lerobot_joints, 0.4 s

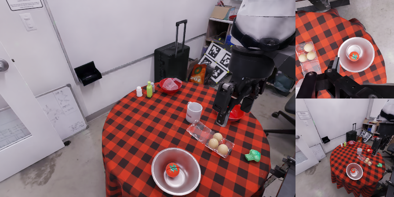R joints 4 -23 14 -139 13 113 22, 380 168 438, -8 11 -99, 19 98 9, 88. Camera 313 486 719, 59 -50 -63, -67 -74 -4
{"j1.pos": 4.3, "j2.pos": -22.7, "j3.pos": 13.7, "j4.pos": -138.5, "j5.pos": 13.1, "j6.pos": 113.0, "j7.pos": 22.4, "grip.pos": 100}

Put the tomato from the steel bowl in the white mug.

{"j1.pos": 3.5, "j2.pos": 1.0, "j3.pos": 16.7, "j4.pos": -124.7, "j5.pos": 4.3, "j6.pos": 123.0, "j7.pos": 28.3, "grip.pos": 100}
